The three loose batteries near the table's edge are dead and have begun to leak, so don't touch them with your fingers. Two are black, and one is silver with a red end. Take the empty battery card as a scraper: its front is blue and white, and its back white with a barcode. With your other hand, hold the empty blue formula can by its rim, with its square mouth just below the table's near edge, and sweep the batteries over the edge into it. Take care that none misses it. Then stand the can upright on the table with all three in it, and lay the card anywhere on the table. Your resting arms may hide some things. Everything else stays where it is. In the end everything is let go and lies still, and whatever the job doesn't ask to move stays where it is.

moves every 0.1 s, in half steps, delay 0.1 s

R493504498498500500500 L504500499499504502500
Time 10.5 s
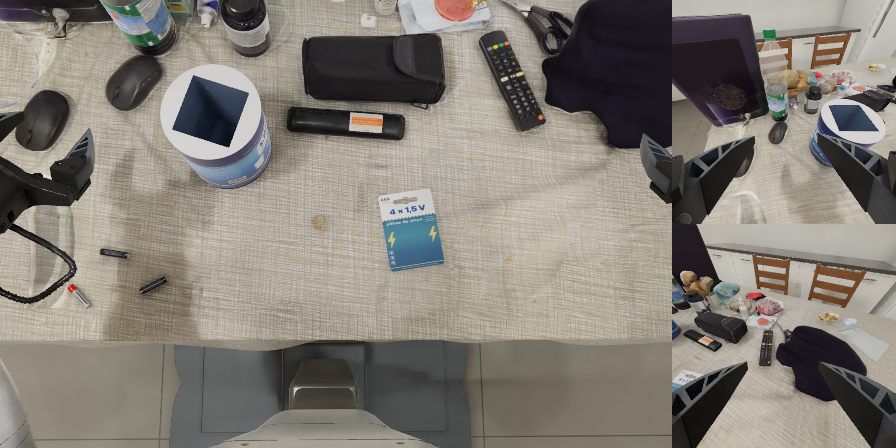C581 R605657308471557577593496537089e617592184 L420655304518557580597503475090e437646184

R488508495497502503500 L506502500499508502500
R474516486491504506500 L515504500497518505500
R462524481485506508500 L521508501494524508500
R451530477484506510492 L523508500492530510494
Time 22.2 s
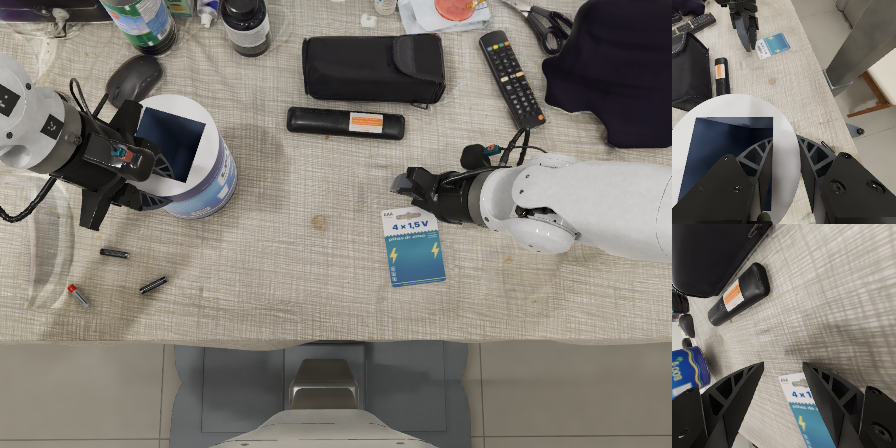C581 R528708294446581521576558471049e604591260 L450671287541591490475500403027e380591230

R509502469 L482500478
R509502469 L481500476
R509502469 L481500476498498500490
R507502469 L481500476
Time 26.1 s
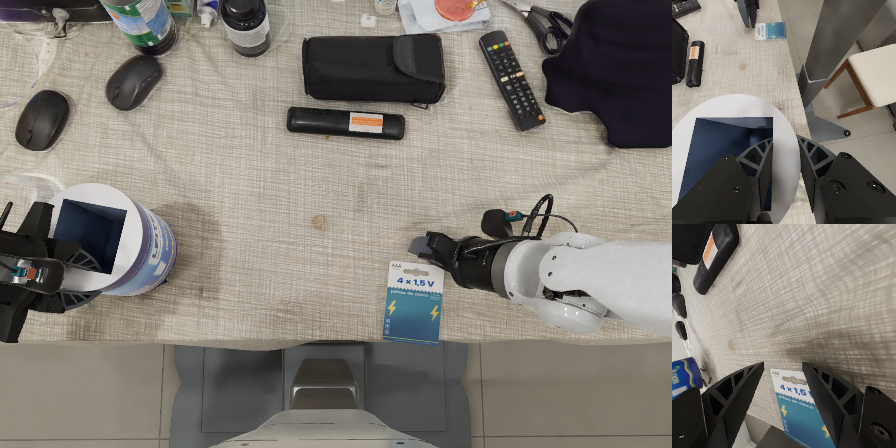C581 R535708272446581521576558471048e614590247 L430670257542590494485500401027e379571197

R516502473 L459500436499492502490e525444452
R514502476 L461500436498494500490e527444460
R514504482 L461502434498494500490
R510502491 L461502434498492500490
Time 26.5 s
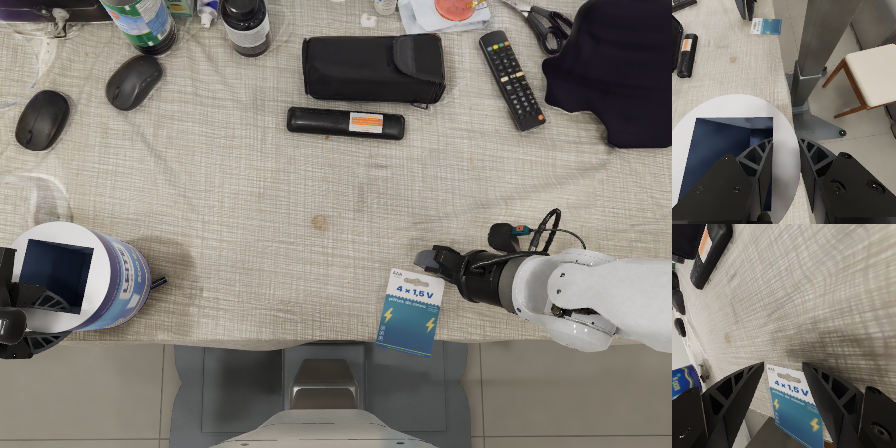C581 R537708267445581521576558471048e615590244 L422670245542590496489501401027e384561187

R507500496 L461500436498492500490
R508492498502504501500 L463502435499494502490
R508486500507506504500 L461504436499492502490
R507480494513514511500 L467506434498492500490
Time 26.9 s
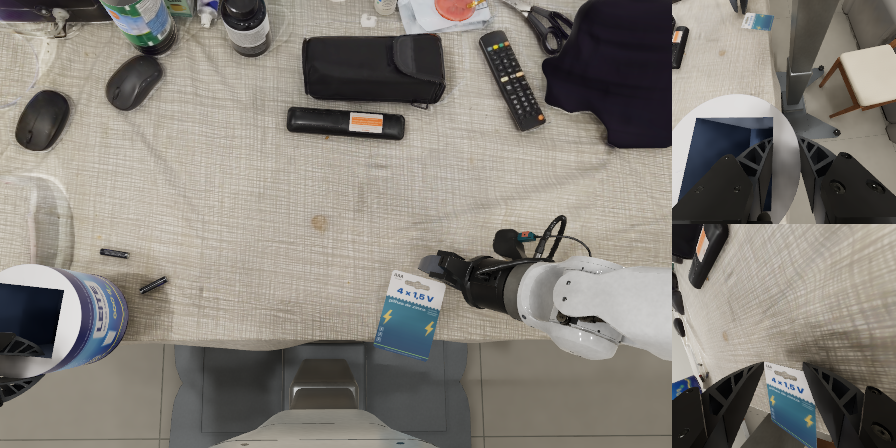C581 R539708265446581522575559470049e617589241 L415671232543590497493501400027e390553179

R506480484517518516500 L470506431498492500490
R509488461516522521500 L476508430499492502490e528466487
R511492454518522522500 L478510429499490502490e526468489
R515498447518522520500 L482514428498492500490
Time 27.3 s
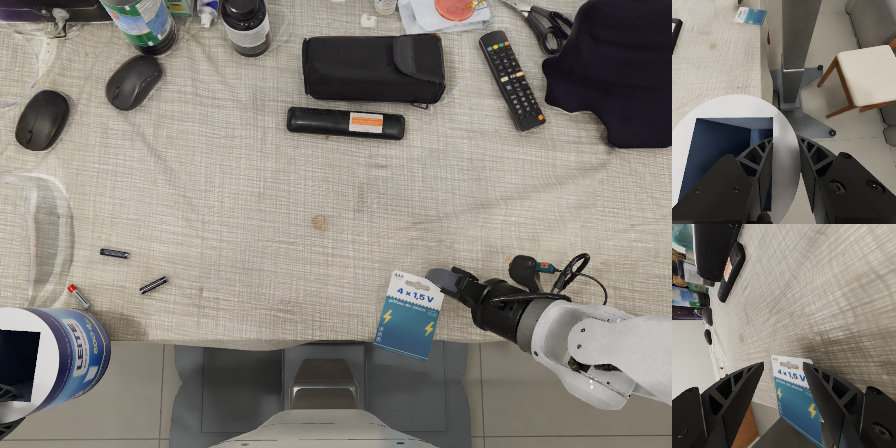C581 R540705261440570539563571469049e619591233 L410672220543591500497501400027e395548175

R515500447519522520500 L483518432498492500490
R511500444517520518500 L486530452498494500490
R506500443515518517500 L489542466
R502500450514516515500 L496558484
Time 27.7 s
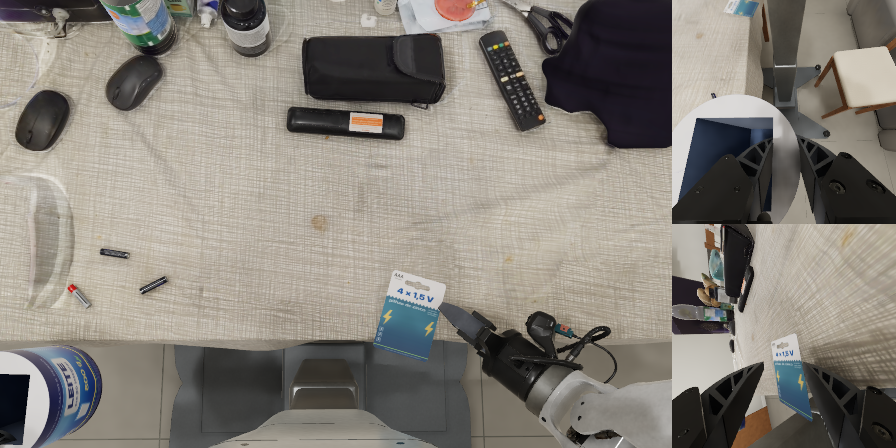C581 R543704251439556555548582470049e619598232 L407676208542591500501500400027e398547173

R497502457514514515500 L499568494
R496500468512514515500 L502570501
R496500474512514514500 L502570501e457546542
R497500478514514513495 L502570500e457546550
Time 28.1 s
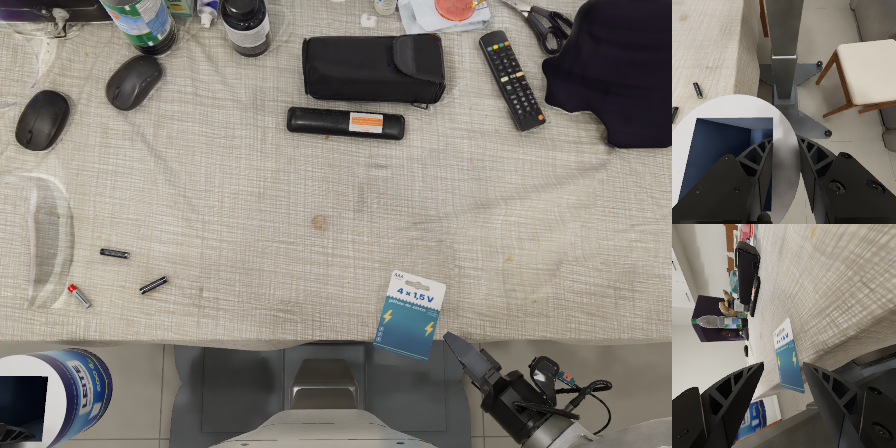C581 R544704241440544567536589473049e615610230 L407689207542591500501500400027e391555176

R497500478514514513495 L501572496
R497500480514514513495e487540448 L502564491
R497498480514514513500e487536439 L502556500
R501498481516516513500 L500546500
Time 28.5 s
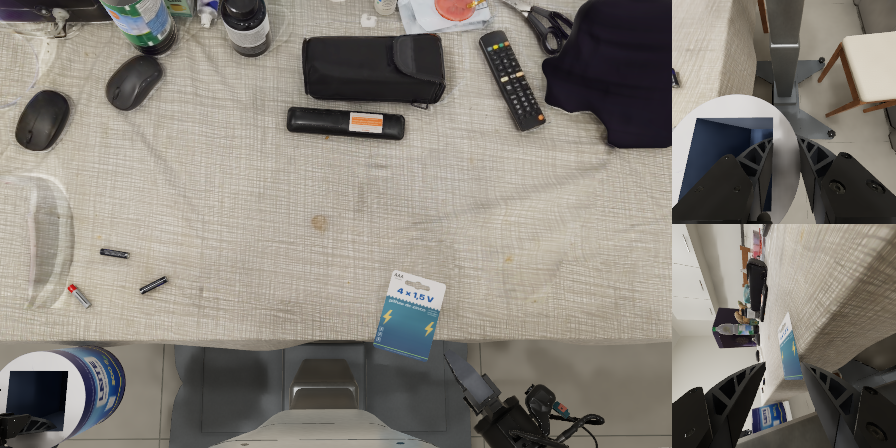C581 R543704235444531577523595478044e611620221 L407704207542591501502500400027e383566186

R499500482514516513500 L500538498
R498500484512514514500 L500532498
R501498487513512511500 L500530498
R505498495510510506500 L498530499
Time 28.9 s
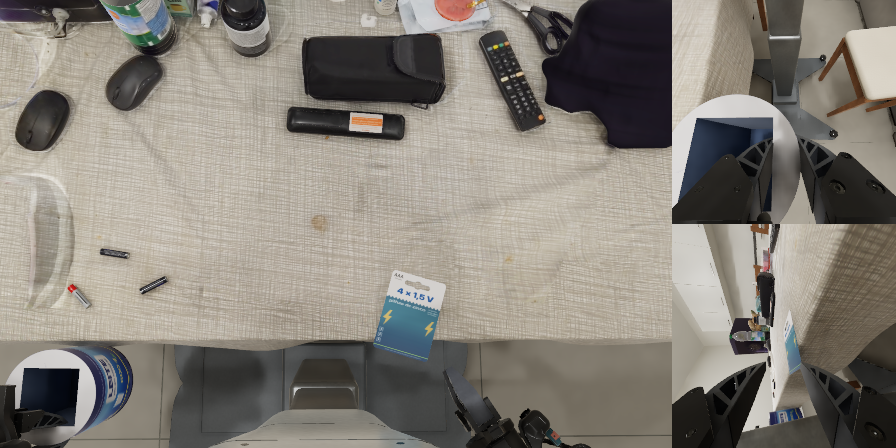C581 R543703230449519584512598485044e608626210 L407711207543590501501500400027e380572193

R506500499507508502500 L500530498
R503498503505504503500 L500528498
R502498508 L500524498
R502496510 L498518499
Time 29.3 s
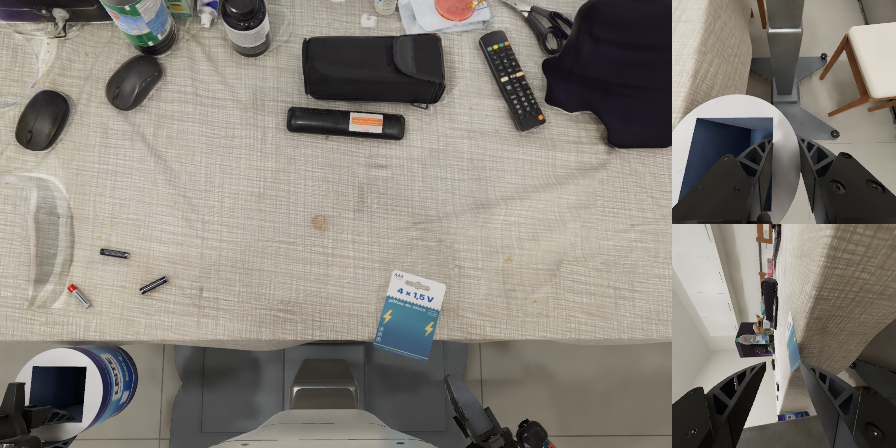C581 R543704228452516587509599487044e606627202 L407716207543590501501500400027e378577198

R500496508e502490477 L498510499
R500498506e503488470 L498508499
R508500506 L498510500
L498512500
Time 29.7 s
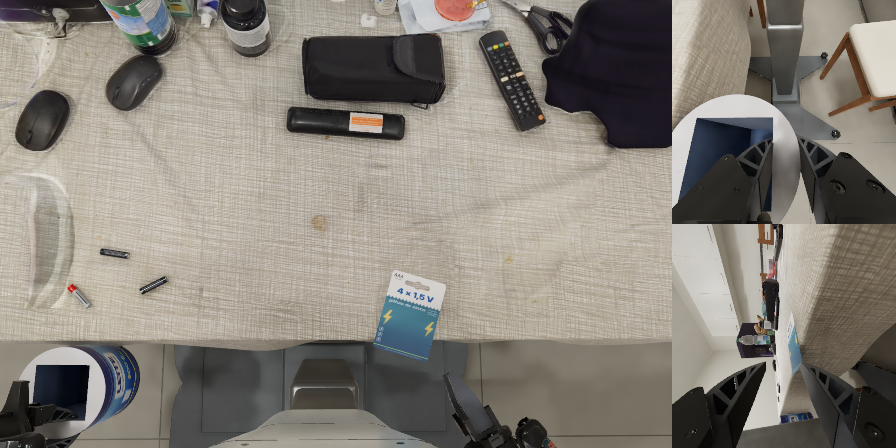C581 R543703229453515587508599488044e606626198 L407719207543590501501500400027e377579201

L498510500
Re501490473 L498508499
Re501488471 L497506497
R504500501 L497508497
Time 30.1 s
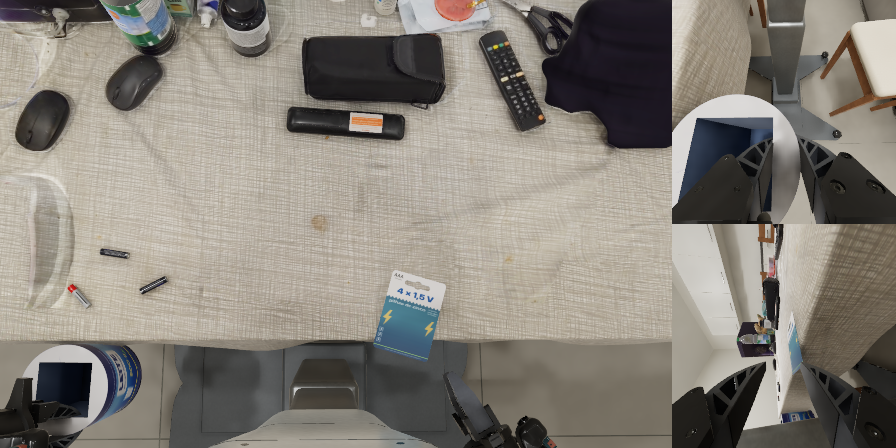C581 R543703229452514587508599488044e606625197 L407720208543590501501500400027e377581204

L497506497
L497502497
L497500495
L497500495
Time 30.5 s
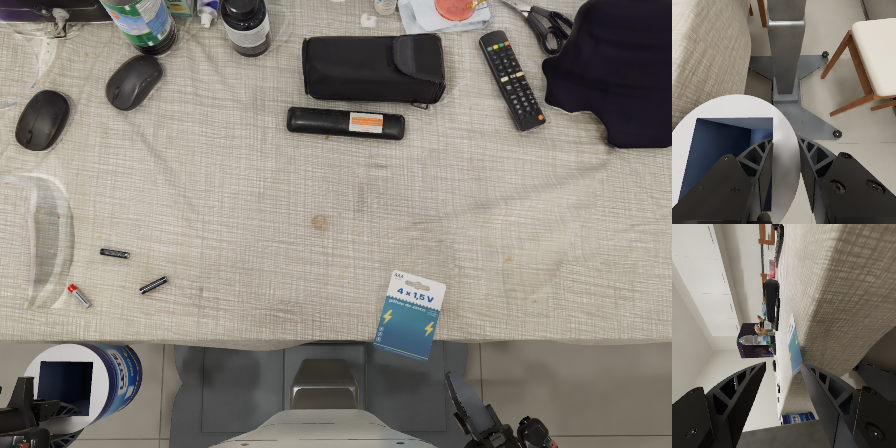C581 R544703229453514587508599488044e606625196 L407721208543590501501500400027e377581205

L497500497
L497500497
L497500497
L497500497
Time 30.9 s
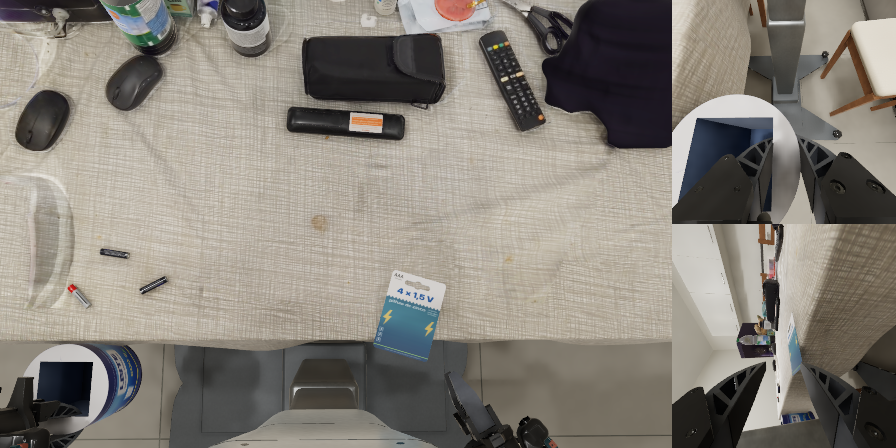C581 R543703229453514587508599488044e606625195 L407721208543590501501500400027e377581205

hold
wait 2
R494510501502498501500
R488520501505498503500
R483526504510496506500
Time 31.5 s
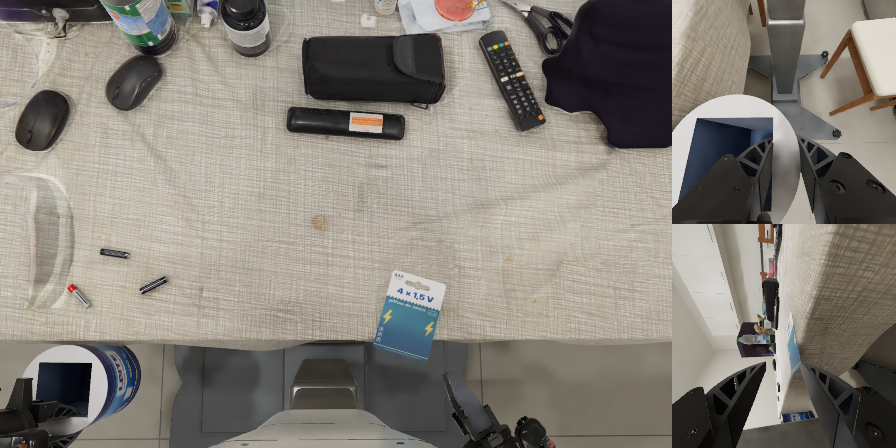C581 R543704229452513587508599489044e605626195 L407721208542591500501500400027e377581204

R480528503513494509500
R484526510512496507500e453536477
R487522514510498506500e459528475
R494520518507502502494
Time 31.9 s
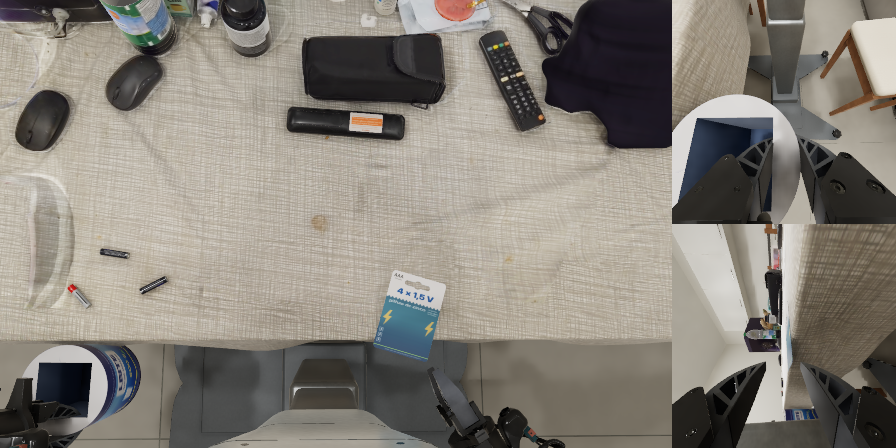C581 R538709230448504585501600497044e597633192 L407721208542591500501500400027e377581204

R491514521507500502494
R489508523504500501490
R489504523502500500492
R491502515e495498487
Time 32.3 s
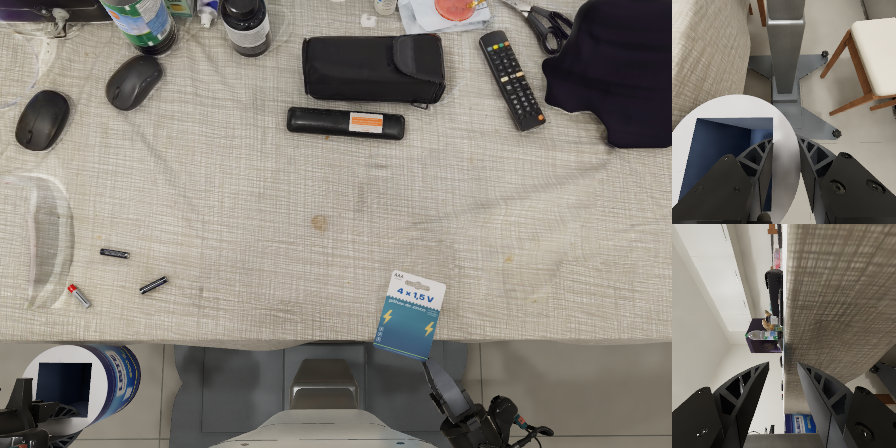C581 R536712234449500586500600500034e592637192 L407721208542591500501500400027e377581204

R493500514500500500491e494498483
R500502515500504500492
R495500514502502500495
R494500510
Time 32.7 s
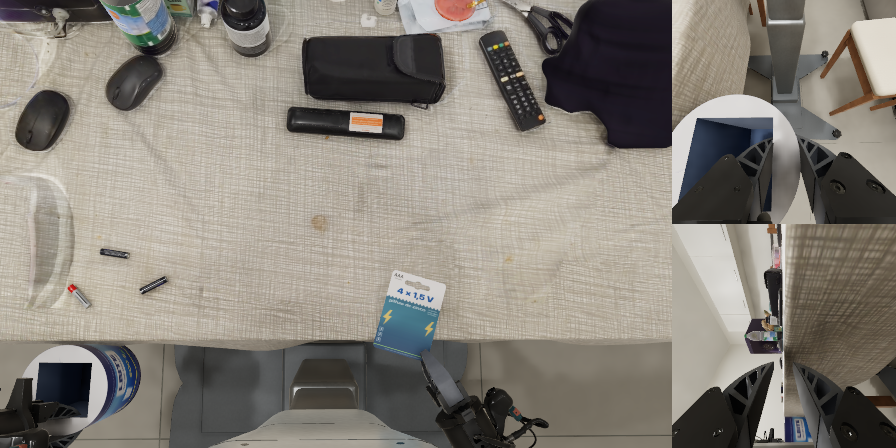C581 R535712236449500586500600500024e592637190 L407721208542591500501500400027e377581204

R496500509
R496500509
R497500511e495498487
R496500509e494498483
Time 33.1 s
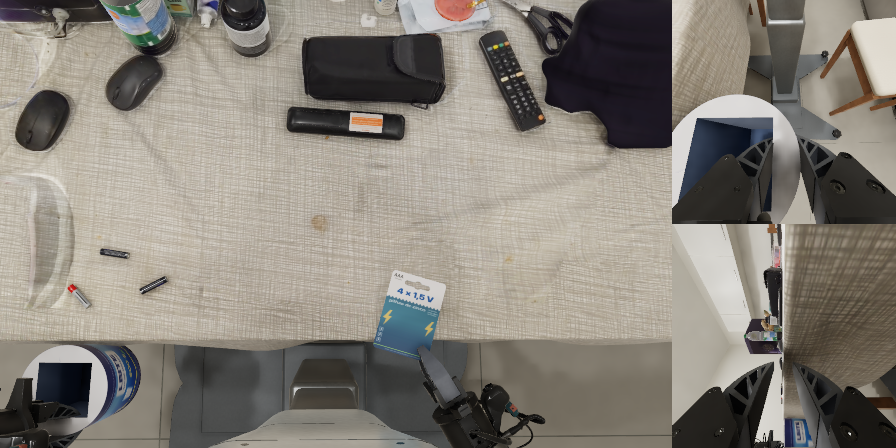C581 R534712238448500586500600500024e591637190 L407721208542591500501500400027e377581204

R503500505500502500476
R502500501500500500476
R500500500500500500489
hold
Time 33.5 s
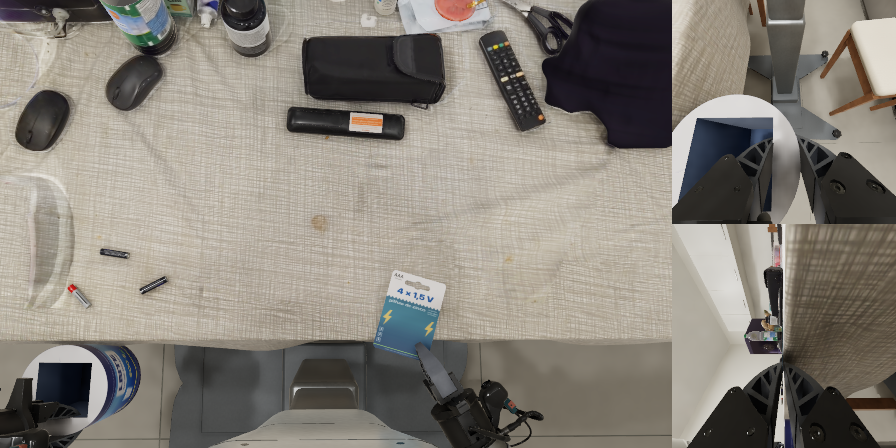C581 R533712239449500586500600500001e591637188 L407721208542591500501500400027e377581204

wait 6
R500494502500498498500
R501486504 L500500502
R500466506503494495500 L501500504
R496452509504492493500 L500500508
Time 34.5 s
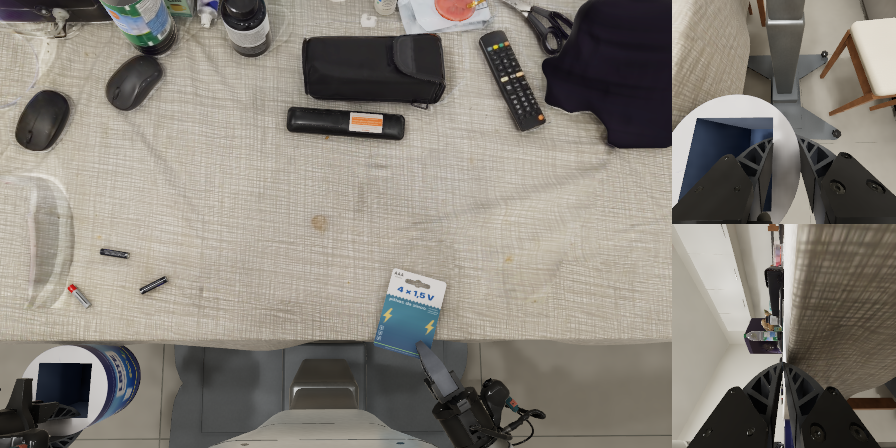C581 R533710240448501585502600500001e594635189 L407721208542591500501500400027e377581204

R498442515504488491500 L501500512
R496436516505486488500 L500500516
R492446525507484486500e551452520 L500500516
R487460530506482484500e539460525 L502500516
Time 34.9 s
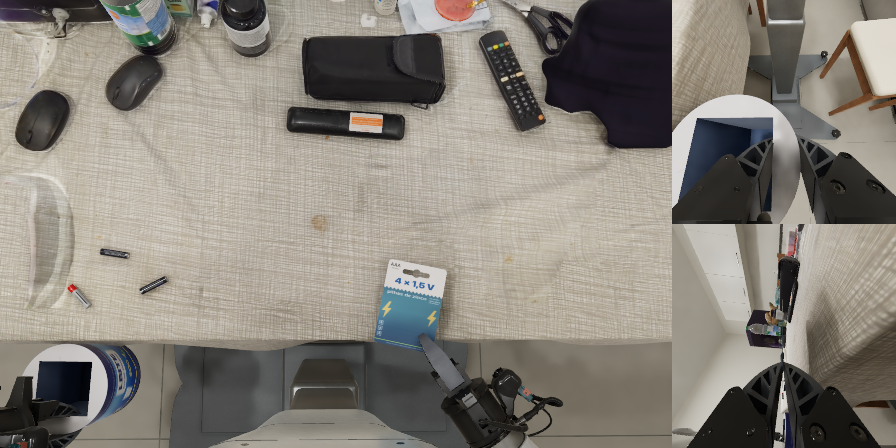C581 R532699243441503581510599504001e604626192 L407721208542591500501499400027e377581204

R484476543510480481500 L501500512
R477486549511476479500 L501500512
R467490550513476476500 L502500510
R460490547512474474500 L502500510
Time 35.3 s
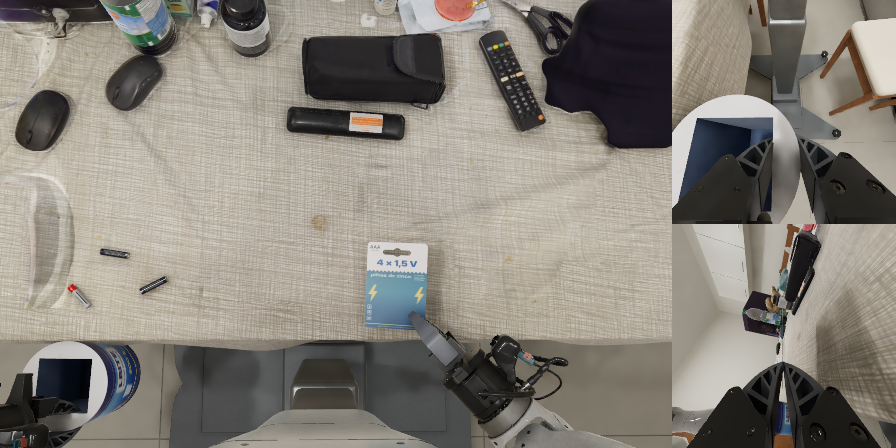C581 R528696251430508571524596512001e610620199 L407721209542591500501499400027e377581205

R453490543511474477500 L502500508
R450492539511476477500 L502500508
R442496531511476477500 L501500506
R438496526511476479500 L501500504
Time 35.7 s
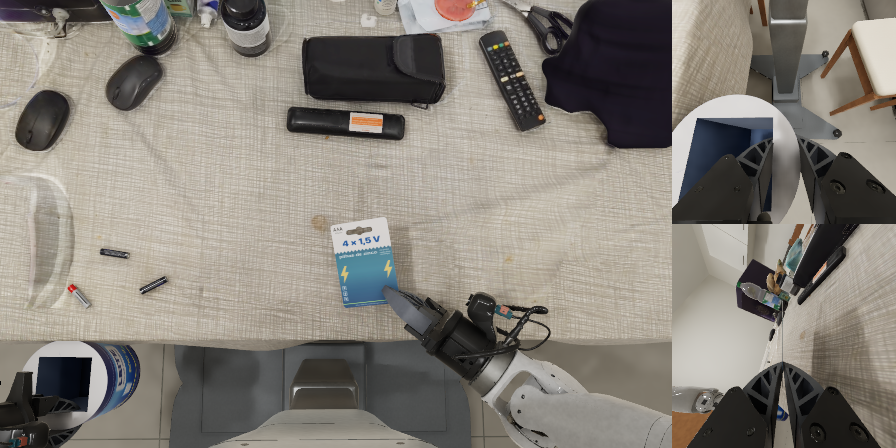C581 R518695259420518558538589525001e613619206 L407721210542591500501499400027e377581205

R437494520509478479500 L501500504
R434492517510478481500 L501500504
R431486513510478481500
R433486511510480481500e490514535
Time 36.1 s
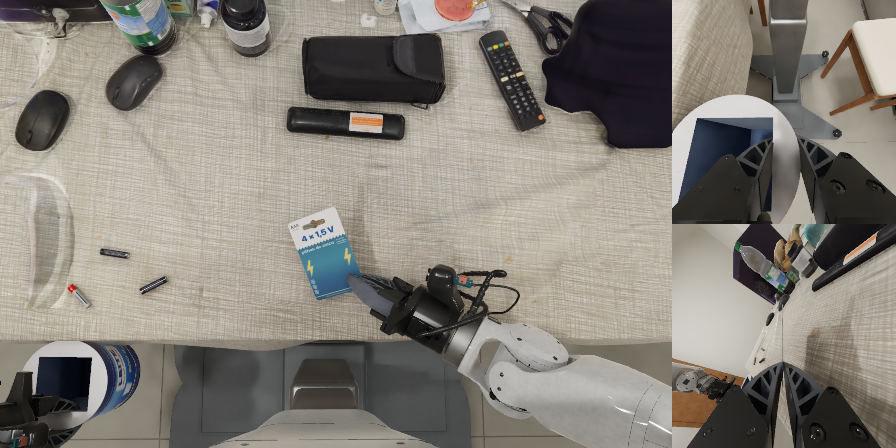C581 R505696263416528546547580537001e612621212 L407721210542591500501499400027e377581205

R430482507510480483500e488516536
R428486502508478482500
R428484502508478482500
R430482501510478483500
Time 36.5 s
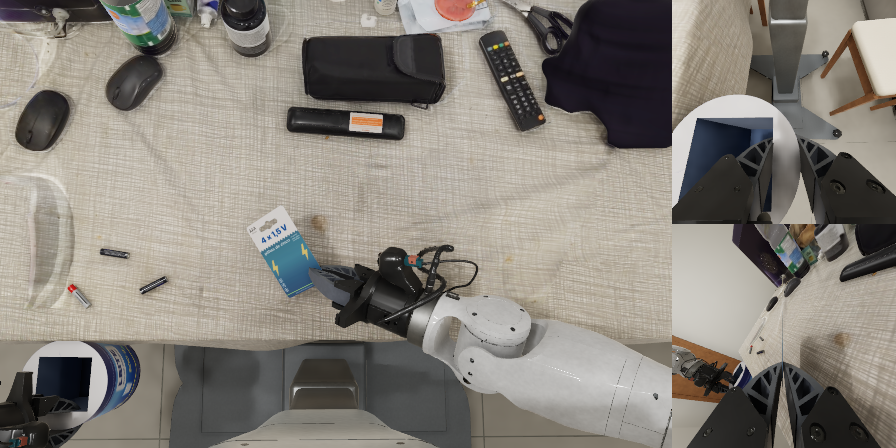C581 R492694264415539535552570549001e609625218 L407721210542591500501499400027e377581205

R430484501510480483500
R428486500508480483500
R425486498508480483500
R427488498508480483500
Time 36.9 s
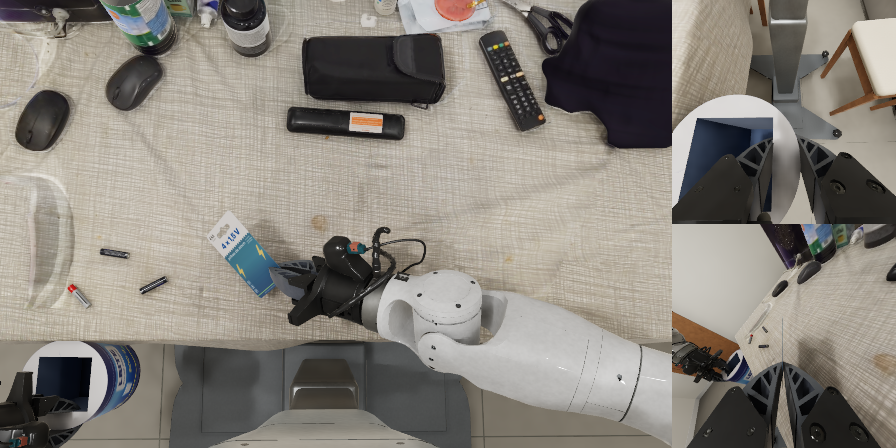C581 R478693264417550525553559561001e602631224 L407721210542591500501499400027e377581205

R427486496508480483500
R427488496508480483500
R427490496508480483500e434526556
R427492496509482485500e430522557
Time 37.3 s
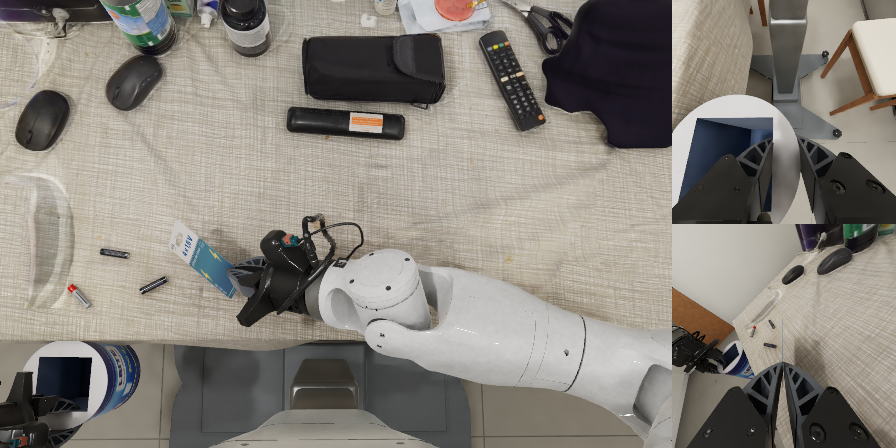C581 R464691263422560516551548571001e590639233 L407721210542591500501499400027e377581205

R428494493507484488500
R430496491504488491500
R428496493503492495500
R428496493
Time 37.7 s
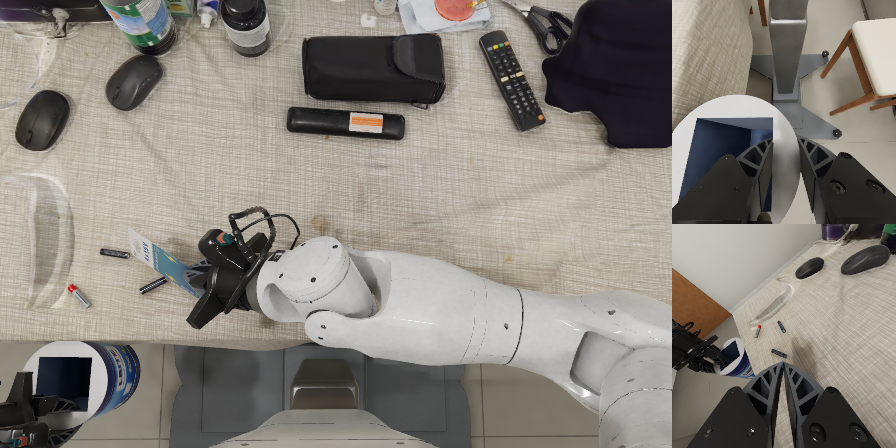C581 R451690262426566512548540578001e576643241 L407721210542591500501499400027e377581205

R428498493500498498500
R430500491
R434500492
R442502492
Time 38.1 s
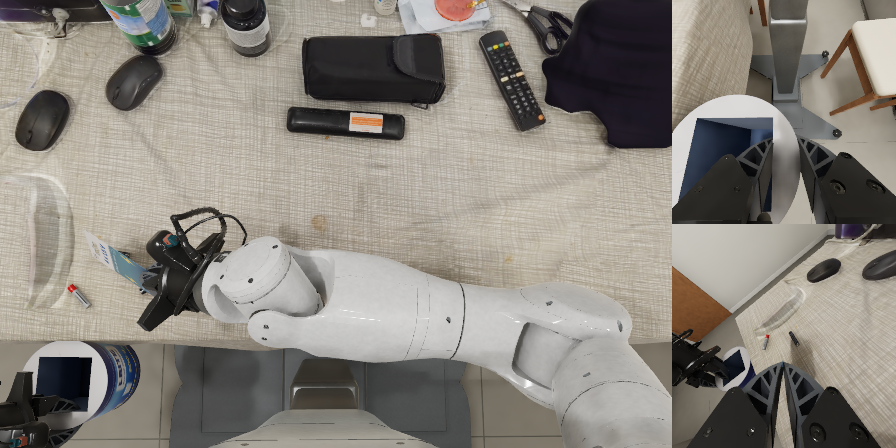C581 R437690261426567511548540578001e562646243 L407721210542591500501499400027e377581205

R453502495
R462504495
R468504498
R472504497e472494511
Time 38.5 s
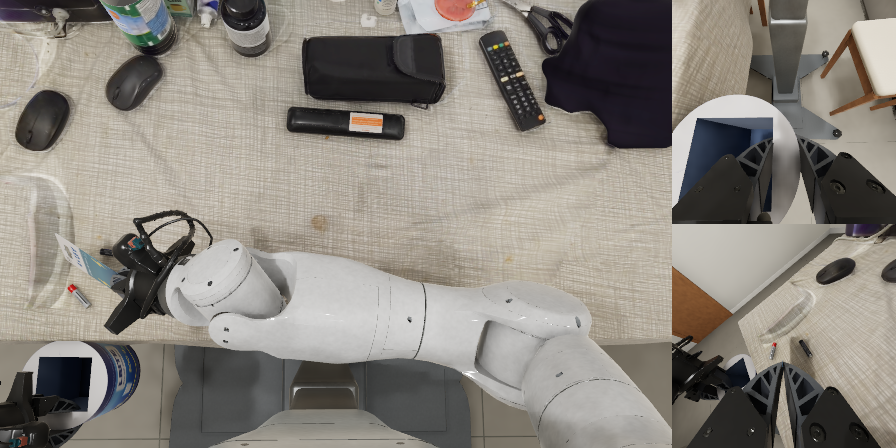C581 R428691260426567511548540578001e553647243 L407721210542591500501499400027e377581205

R477508500e478494512
R483514498
R491520498
R496522499
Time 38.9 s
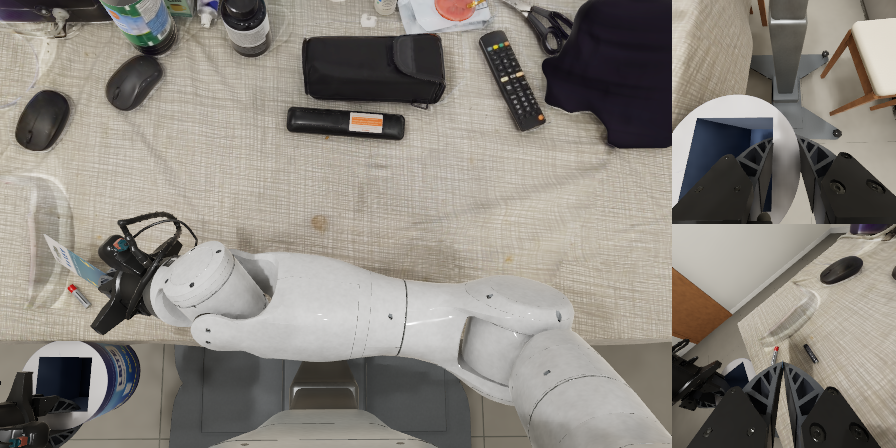C581 R424692260426567511548540578001e549646245 L407721210542591500501499400027e377581205

R500516498
R500512498
R498512499
R500514498
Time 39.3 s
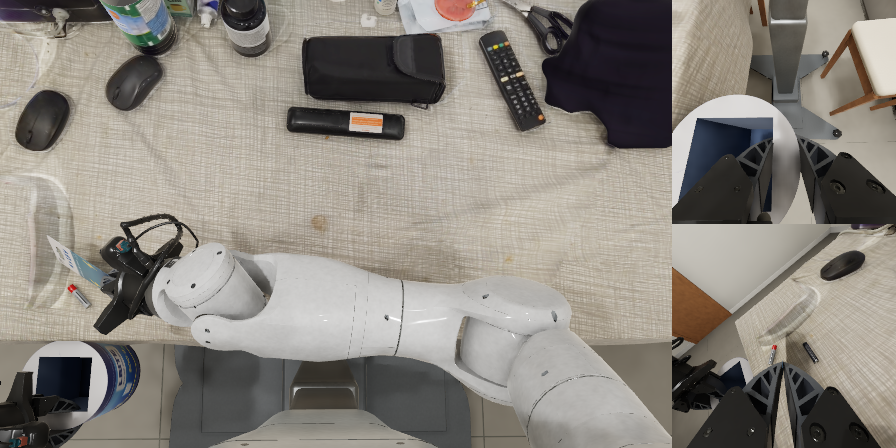C581 R423696260426567511548540578001e549646245 L407721210542591500501499400027e377581205

R500508498
R500508498
R500510498
R500510498
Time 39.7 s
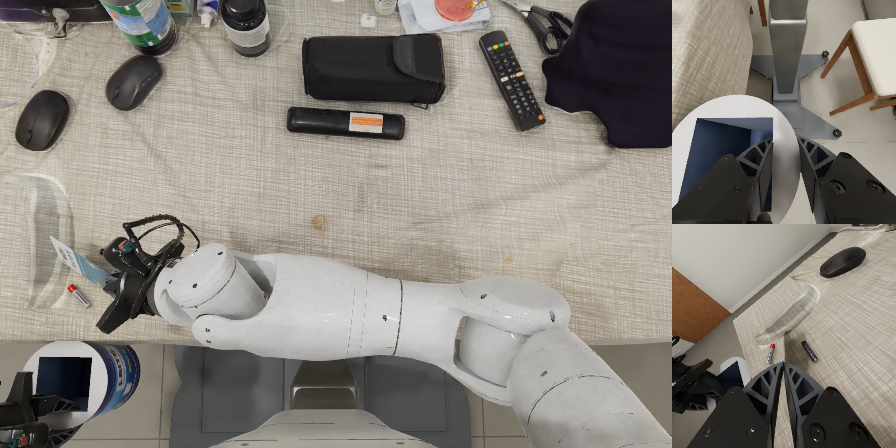C581 R423697260426567511548540578001e549646244 L407721210542591500501499400027e377581205

R499506496
R499506496
R499504496
hold
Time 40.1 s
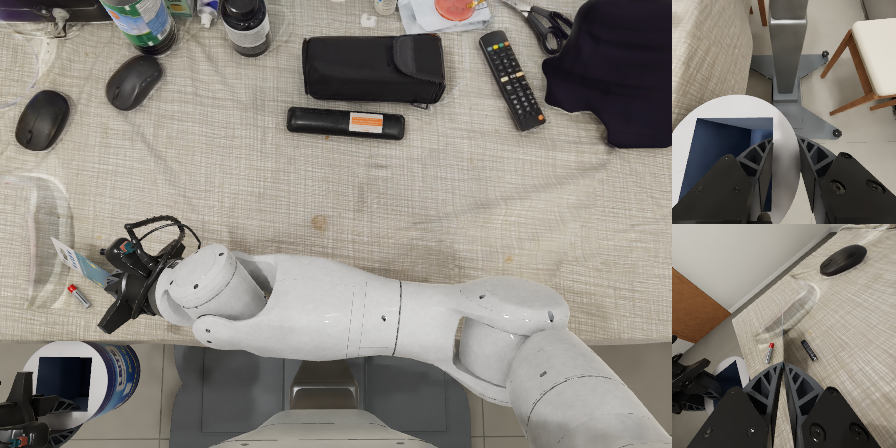C581 R423698260426566511548540578001e548646244 L407721210542591500501499400027e377581205

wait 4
R500500498
hold
R497496495
R495494489
R489496482496496501500
R484496479495494503500
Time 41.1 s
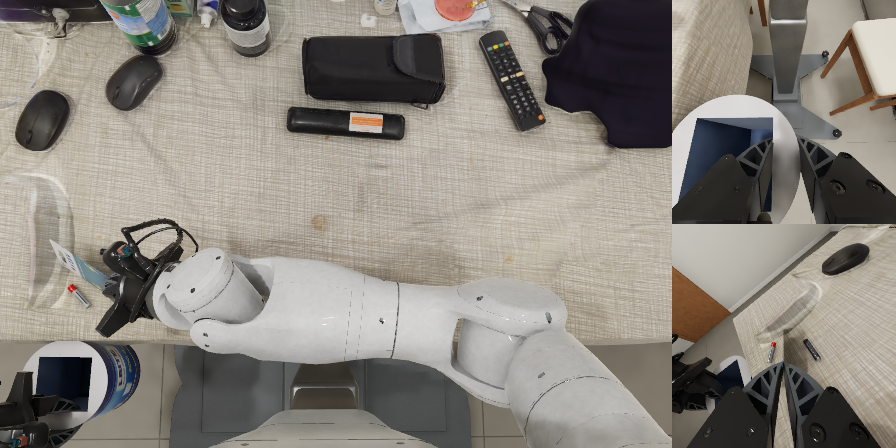C581 R423698258426567510547540579001e548646244 L407721210542591500501499400027e377581205

R482496486495486503500
R483496488497478503500
R485498498497472503500
R485498500497466503500
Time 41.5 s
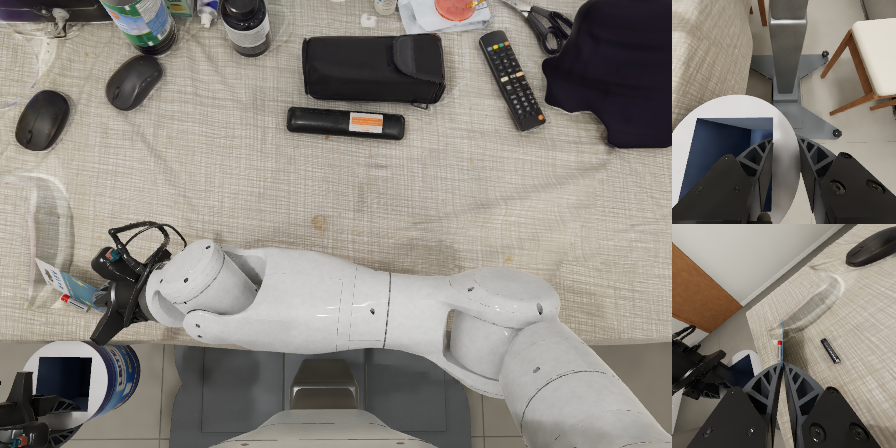C581 R419698254424565497535545582001e545644248 L407721210542591500501499400027e377581205

R487500505498466500500
R486500501498466500500
R486500493496468501500
R487500491496470501500
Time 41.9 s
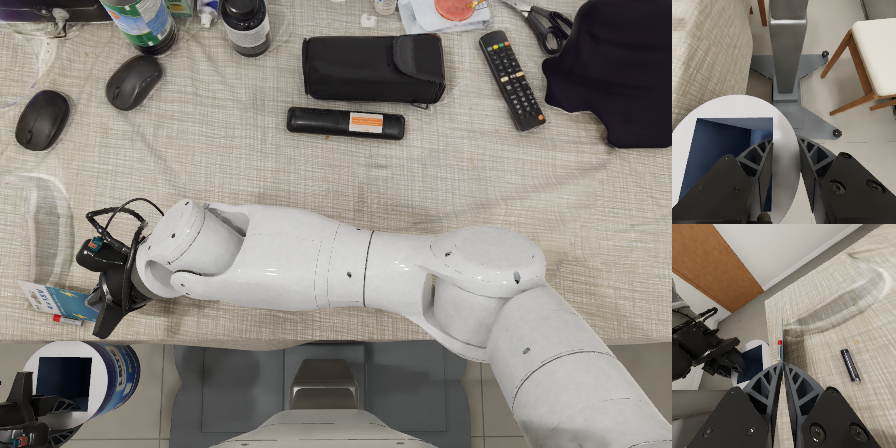C581 R417698252427564475513549586001e539637256 L407721210542591500501499400027e377581205

R490500484496478501500
R491500482496484499500
R494500477496490499500
R495500479498496500500
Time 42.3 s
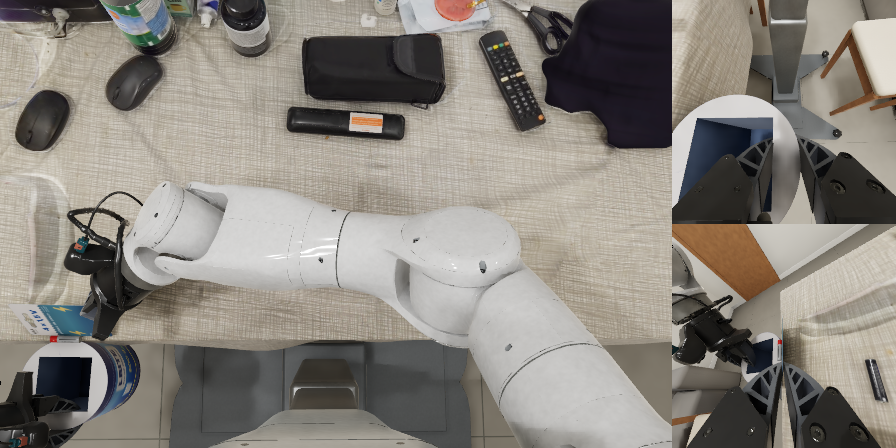C581 R415699248432562462500552585001e532633259 L407721210542591500501499400027e377581205

R497502474
R497502470
R499500471
R500500475
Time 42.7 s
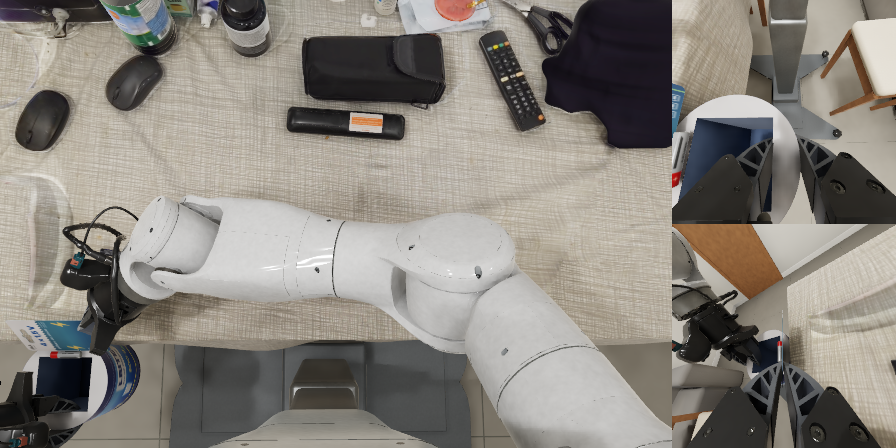C581 R415700242432562461499553585001e532634258 L407721210542591500501499400027e377581205

R499500482
R500498484
R500498492
R500496498
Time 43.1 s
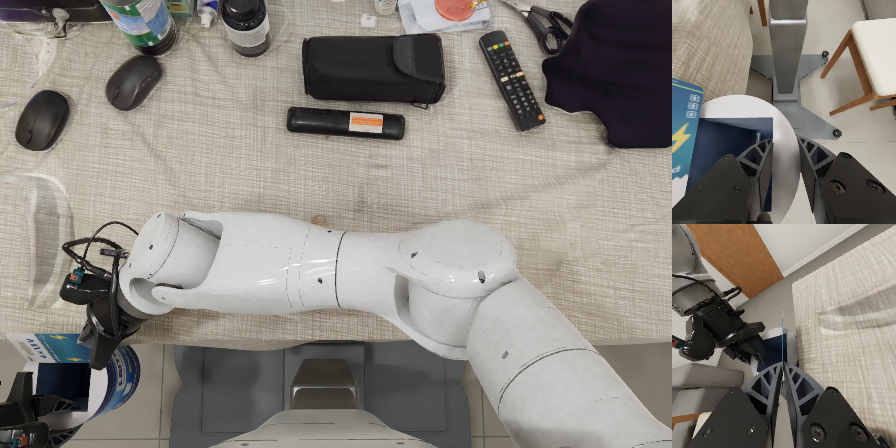C581 R415700238432562461499553585001e533635257 L407721210542591500501499400027e377581205

R501486506
R501476510
R506468525500498502500
R515466535502496501500
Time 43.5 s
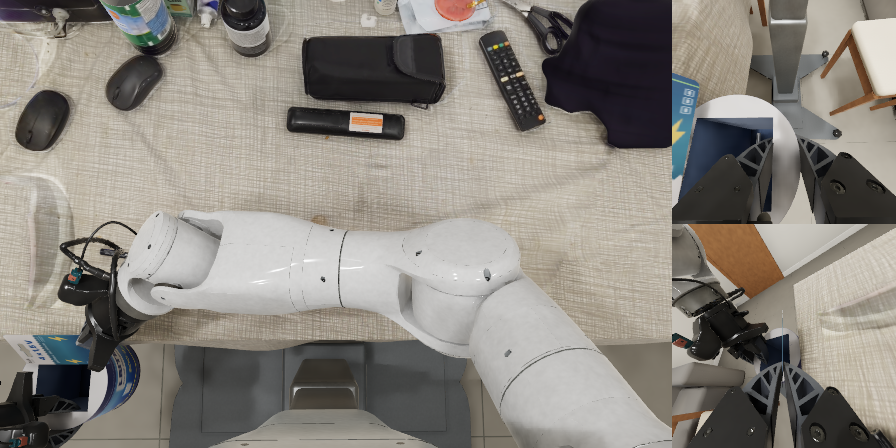C581 R416697239433562460498553585001e534635258 L407721210542591500501499400027e377581205

R527476551504494501500
R533482556503492503500
R539492564507492502500
R543496565506492500500
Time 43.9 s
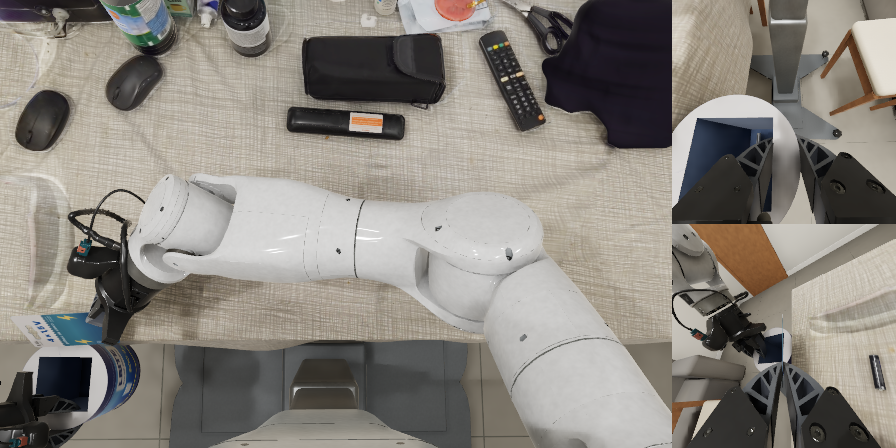C581 R421693248434562457493552585001e538630264 L407721210542591500501499400027e377581205

R543496563506492500500
R543498563506492500500
R537498557506490500500
R534498551506490500500
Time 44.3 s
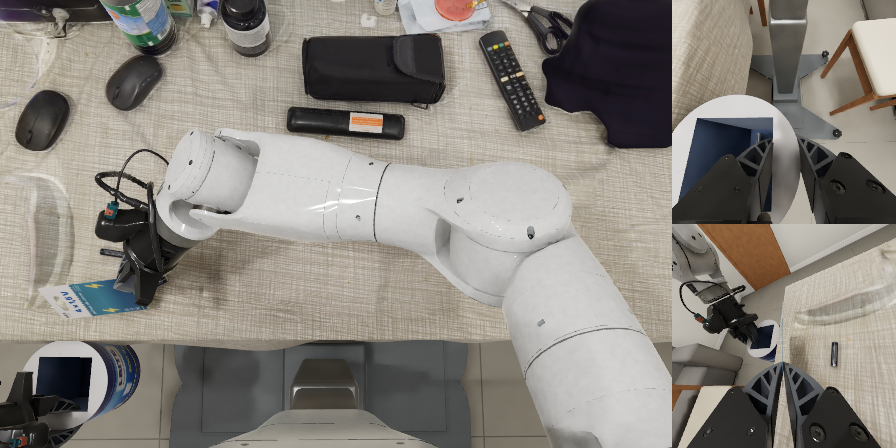C581 R430693259437563455486549586001e541625269 L407721210542591500501499400027e377581205

R527496541506492500500
R521498536506492500500
R518496531507490502500
R516496529507490502500
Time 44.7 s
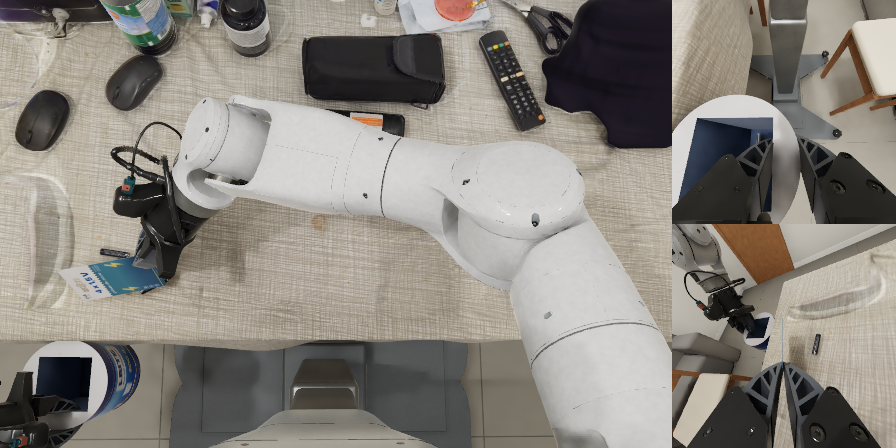C581 R435692266440564453480545587001e542620272 L407721210542591500501499400027e377581205

R515496525506490500500
R515496525506490500500
R512496524505492503500
R511496520504494501500
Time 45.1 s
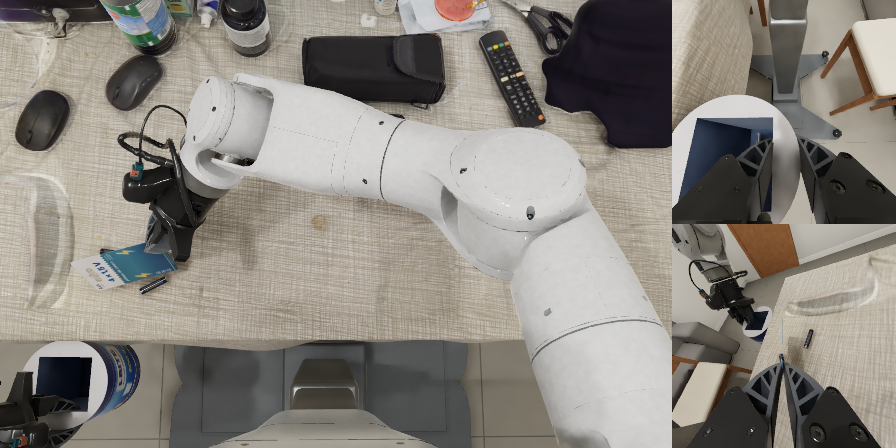C581 R439692271443566451474542587001e541617274 L407721210542591500501499400027e377581205

R508496516504494501500
R502496508
R502498508502496501500
R504496509
